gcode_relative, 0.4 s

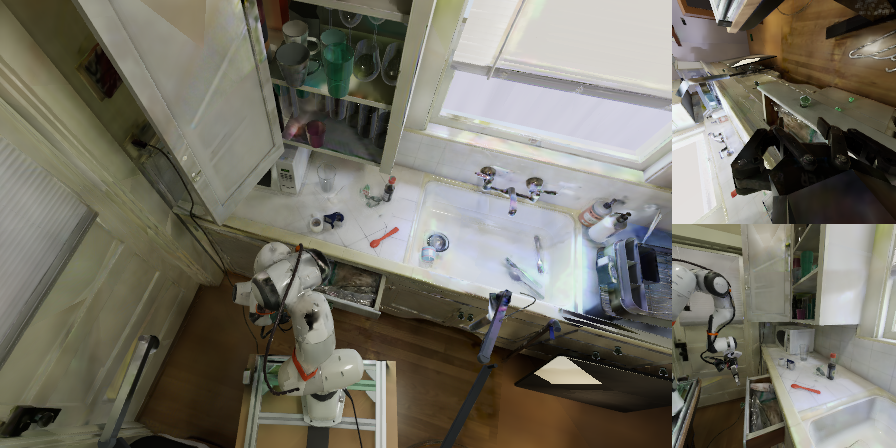R 310 61 -37, 8 -79 -61, 16 61 -77, 63. Camera -95 -33 1493, 45 -1 -89, 0 -100 1

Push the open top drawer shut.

G91 G1 X14.2 Y-4.4 Z-83.3 A-1.6 B-1.5 C2.8 S63.1
